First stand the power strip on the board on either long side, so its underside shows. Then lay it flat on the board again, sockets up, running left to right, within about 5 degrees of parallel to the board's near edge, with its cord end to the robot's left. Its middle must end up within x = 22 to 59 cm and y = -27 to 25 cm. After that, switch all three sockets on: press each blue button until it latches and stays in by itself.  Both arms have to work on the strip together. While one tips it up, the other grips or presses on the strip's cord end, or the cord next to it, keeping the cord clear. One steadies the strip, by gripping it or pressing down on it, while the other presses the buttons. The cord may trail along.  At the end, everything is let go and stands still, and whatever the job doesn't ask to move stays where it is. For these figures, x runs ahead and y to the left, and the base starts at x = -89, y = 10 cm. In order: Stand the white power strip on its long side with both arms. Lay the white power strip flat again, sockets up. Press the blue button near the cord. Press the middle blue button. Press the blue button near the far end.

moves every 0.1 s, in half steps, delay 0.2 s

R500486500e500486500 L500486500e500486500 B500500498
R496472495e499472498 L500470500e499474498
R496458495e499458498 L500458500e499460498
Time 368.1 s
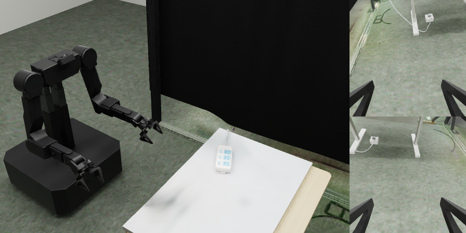C534 R401866612565551443440487421099e301845676 L477869721574553459443516419099e385845795

R496446495e499448498 L500446500e499448498
R498438497e500438500 L500436500e499438498
R498430497e500430500 L500428500e499430498
R498422497e498422501 L499422498e499424498
R499414496e498416501 L500414497e499416498
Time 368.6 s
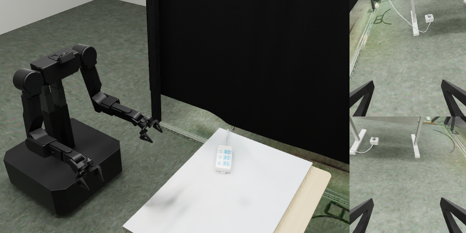C534 R401863612564551443440487421099e301842676 L477866722574554459443516419099e385842795

R500412497e500408503 L500414497e498408497
R499414496e500400503 L503412498e496400495
R499410496e500392503 L503412498e495392494
R499410496e500384503 L503410498e494386492
R501408494e500376507 L504408495e491378491
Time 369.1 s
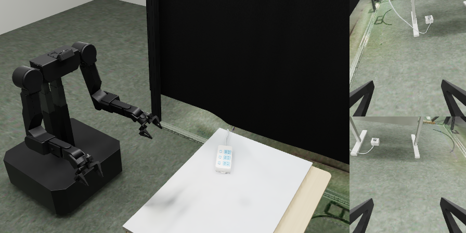C534 R400856613564552444440488421099e301839676 L476858722573555459443516419099e386838796

R503408493e501370509 L504408495e490370490
R503420493e504376512 L505422494e489378488
R503434493e502382513 L505434494e488384487
R501434494e503376515 L504432495e488376487
R499442496e503382515 L504438495e488382487
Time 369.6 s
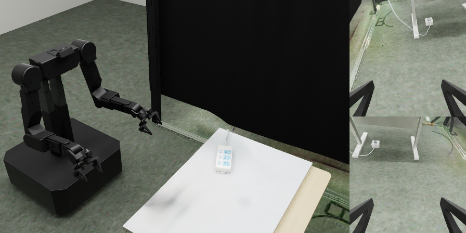C534 R401848613564552444440488421099e301835674 L476851722573554459443516419099e387834797

R499432496e502374516 L504430495e488374487
R499440496e503380515 L505436496e488380487
R499430496e503372515 L505428496e487372485
R499436496e503378515 L505434496e485378486
R501442494e502384516 L505440496e485384486
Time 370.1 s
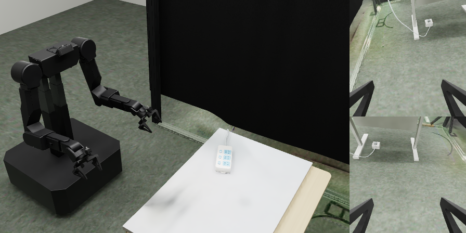C534 R401844613564552444440488421099e301831674 L476847722573554459443516419099e387830797

R499436496e502376516 L505432496e485376486
R498442494e502382516 L503438498e487382485
R499434496e502374516 L505430496e487374485
R498440494e502380516 L505438496e487380485
R499432496e503372515 L505428496e485372486
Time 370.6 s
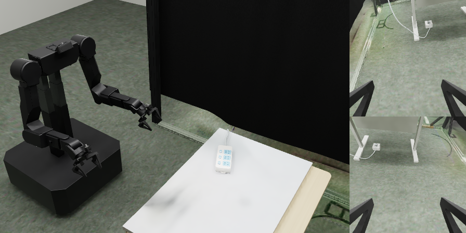C534 R401840613564551444440488421099e301827674 L476843722573554459443516419099e387827797

R498438494e503378515 L505434496e485378486
R501444494e502384516 L505440496e485384486
R499436496e502376516 L505432496e485376486
R498442494e502382516 L503438498e486382488
R499434496e503374515 L505430496e485374486
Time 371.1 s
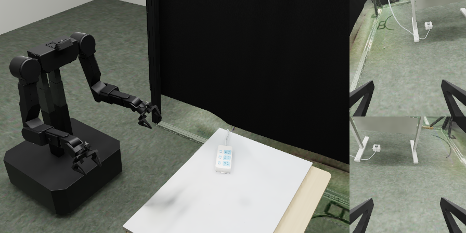C534 R401836613565551443440488421099e301823674 L476839722574554459443516419099e387823797

R498440494e502380516 L505438496e487380485
R499432496e502372516 L505428496e485372486
R498438494e502378516 L505434496e485378486
R501444494e502384516 L505440496e485384486
R498436494e502376516 L505432496e485376486
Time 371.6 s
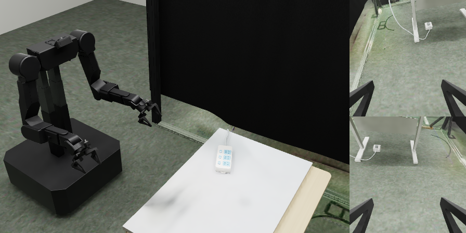C534 R401833613564552444440488421099e301820674 L476836722573555459443516419099e387819797

R496442495e502382516 L503438498e485382486
R498434494e503374515 L505430496e485374486
R498442494e503380515 L505438496e485380486
R498432494e503372515 L505428496e485372486
R498440494e502378516 L506434498e485378486
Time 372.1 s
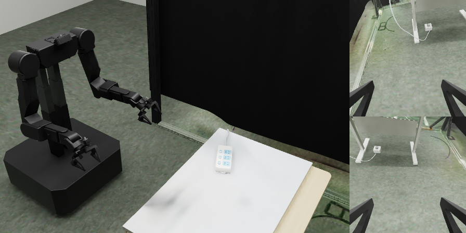C534 R401829613564552444440488421099e301816674 L476832722573554459443516419099e387815797

R501444494e502384516 L505440496e485384486
R498436494e502376516 L505432496e485376486
R498442494e503382515 L503438498e487382485
R498434494e502374516 L505432496e485374486
R498440494e503380515 L506438498e487380485
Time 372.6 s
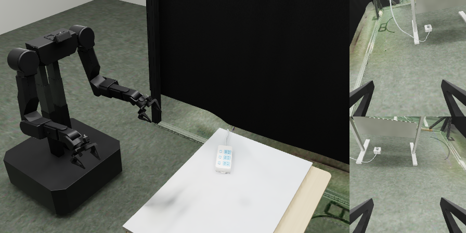C534 R401825613565551443440488421099e301812674 L476828722573554459443516419099e387812797

R498432494e502372516 L505430496e485372486
R498438494e503378515 L506436498e485378486
R500444493e502384516 L505440496e485384486
R498436494e503376515 L506434498e485376486
R496442495e502382516 L503438498e485382486
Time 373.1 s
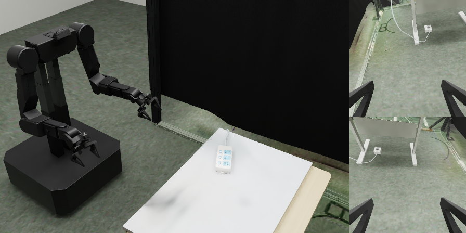C534 R401821613564552444440488421099e301808674 L476824722573554459443516419099e387808797

R498434494e502374516 L505430496e485374486
R498442494e503380515 L503438498e487380485
R498432494e502372516 L505428496e485372486
R498440494e502378516 L505436496e485378486
R500444493e503384515 L505440496e485384486
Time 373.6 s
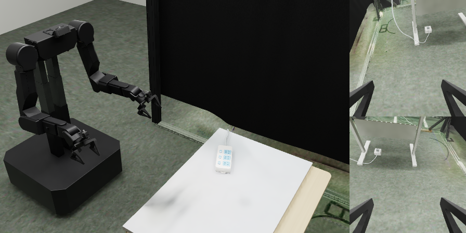C534 R401818613564552444440488421099e301805674 L476821722573554459443516419099e387804797

R498436494e502376516 L505434496e485376486
R498442494e503382515 L503440498e485382486
R498434494e502374516 L505430496e485374486
R498440494e503380515 L503438498e485380486
R499432496e503372515 L505430496e485372486
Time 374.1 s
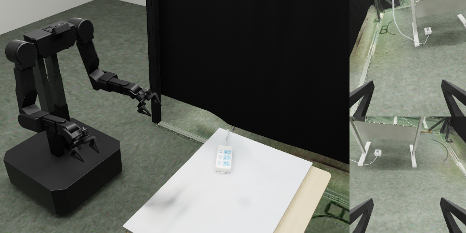C534 R401814613564551443440488421099e301801674 L476817722573554459443516419099e387800797

R498440494e502378516 L506436498e485378486
R501444494e503384515 L505440496e485384486
R498436494e503376515 L506434498e485376486
R498442494e503382515 L503440498e485382486
R498434494e503374515 L505430496e485374486
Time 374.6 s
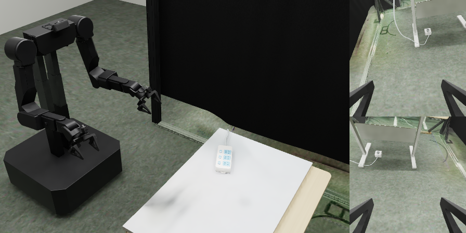C534 R401810613565551443440488421099e301797674 L476813722574554459443516419099e387797797

R498440494e502380516 L504438499e485380486
R498432494e503372515 L505430496e485372486
R498440494e502378516 L506436498e485378486
R500444493e502384516 L505442496e485384486
R498436494e503376515 L506434498e485376486
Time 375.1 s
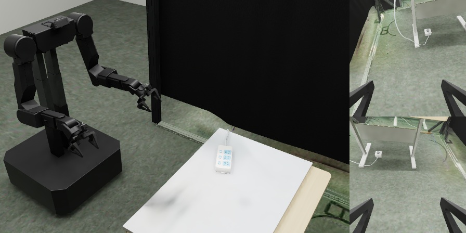C534 R401807613564552444440488421099e301793674 L476809722573554459443516419099e387793797

R496442495e502382516 L503440498e485382486
R498434494e502374516 L506430498e485374486
R498442494e502380516 L504438499e485380486
R498432494e503372515 L506430498e485372486
R498440494e502378516 L505436496e485378486
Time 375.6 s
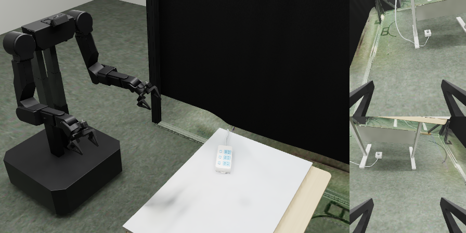C534 R401803613564552444440488421099e301790674 L476806722573554459443516419099e387789797

R501444494e502384516 L505442496e485384486
R498436494e503376515 L506434498e485376486
R498442494e503382515 L504440499e485382486
R498434494e502374516 L506430498e485374486
R498440494e502380516 L503438498e485380486
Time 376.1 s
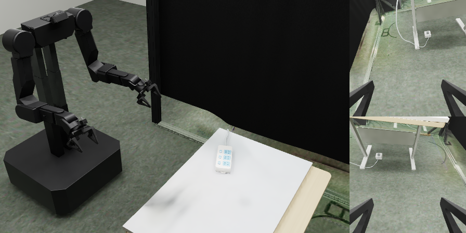C534 R401799613565551443440488421099e301786674 L476802722574554459443516419099e387785797

R498432494e503372515 L505430496e485372486
R498440494e502378516 L506436498e485378486
R500444493e502384516 L505442496e485384486
R498436494e503376515 L506434498e485376486
R498442494e503382515 L503440498e485382486
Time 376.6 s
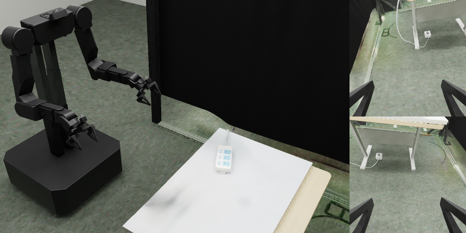C534 R401795613564552444440488421099e301782674 L476798722573554459443516419099e387782797

R498434494e502374516 L506430498e485374486
R498440494e503380515 L504438499e485380486
R498444494e502382516 L506440498e485384486
R498450494e502388516 L505448496e485390486
R498456494e503394515 L503452498e485396486
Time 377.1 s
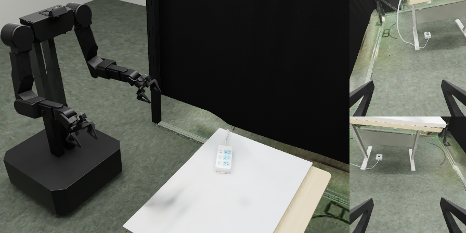C534 R401791613565551443440488421099e301778674 L476794722573554459443516419099e387778797

R496464495e502400516 L502460499e486402488
R495468496e501406514 L503462500e487406489
R495466496e502412513 L500464500e489412488
R498464497e504418512 L500466500e489418488
R499466498e503424510 L499464498e489424488
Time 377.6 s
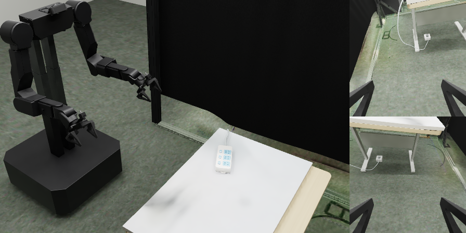C534 R401789612565551443440488421099e301775674 L477792721574553458443516419099e387774796

R500468500e503430510 L500466500e490430493
R500466500e503436510 L501466502e493434493
R502466503e504440509 L500468503e494440495
R501466502e503446508 L498466501e495446496
R499466498e502452506 L500466500e498452497
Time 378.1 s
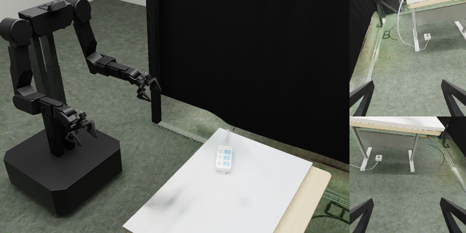C534 R401789612565551443441487421099e301771675 L477792721574553459443516419099e386771796

R499466498e501458504 L500466500e499456498
R500466500e500462503 L500468500e499462498
R500472500e500468503 L500472500e499468498
R501478502e500474503 L502478499e499474498
R500484500e500480503 L502484499e499480498
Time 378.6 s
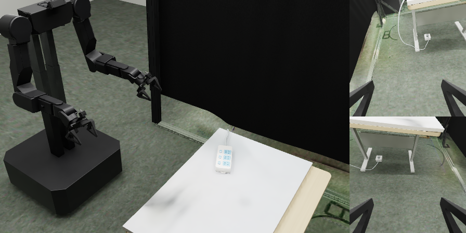C534 R401787612565551443440487421099e301767675 L477790721574553459443516419099e386767795

R500490500 L500490500
R500494500 L500494500
R501496502
R500496500
hold
